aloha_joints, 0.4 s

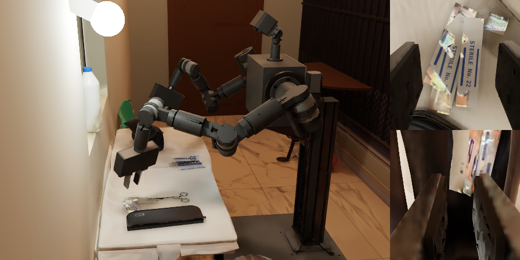R joints 147 -76 53 97 37 -105 -65, 501 -307 143, 47 18 -87, -81 -31 -50, 11. L joints -152 -76 132 -54 -54 83 28, 608 334 109, 22 -29 -93, -79 -62 1, 36. Camera 526 1775 833, -10 -93 -34, -99 10 0
[-2.652, -1.332, 2.305, -0.941, -0.939, 1.443, 0.489, 0.42, 2.572, -1.334, 0.931, 1.695, 0.648, -1.831, -1.131, 0.13]

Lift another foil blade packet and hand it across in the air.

[-2.657, -1.337, 2.305, -0.938, -0.940, 1.444, 0.489, 0.40, 2.641, -1.620, 0.707, 1.640, 0.576, -1.617, -1.153, 0.12]
